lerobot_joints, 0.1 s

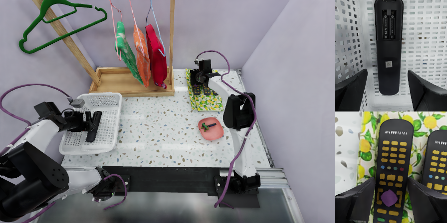R joints 13 148 125 -19 5 0, 634 -169 39, 73 9 -67, 16 -99 4, 51. L joints 38 86 50 -28 19 32, 273 472 68, 53 0 -85, 3 -100 1, 69. Camera 29 26 703, 47 0 -88, 1 -100 0
{"right_j1.pos": 12.9, "right_j2.pos": 147.5, "right_j3.pos": 124.6, "right_j4.pos": -19.2, "right_j5.pos": 5.1, "right_j6.pos": -0.1, "right_grip.pos": 60, "left_j1.pos": 38.4, "left_j2.pos": 85.8, "left_j3.pos": 50.2, "left_j4.pos": -27.7, "left_j5.pos": 18.9, "left_j6.pos": 31.6, "left_grip.pos": 80}

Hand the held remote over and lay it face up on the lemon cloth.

{"right_j1.pos": 12.5, "right_j2.pos": 147.4, "right_j3.pos": 123.4, "right_j4.pos": -18.3, "right_j5.pos": 3.2, "right_j6.pos": -0.3, "right_grip.pos": 77, "left_j1.pos": 38.4, "left_j2.pos": 85.8, "left_j3.pos": 50.2, "left_j4.pos": -27.7, "left_j5.pos": 18.9, "left_j6.pos": 31.6, "left_grip.pos": 79}
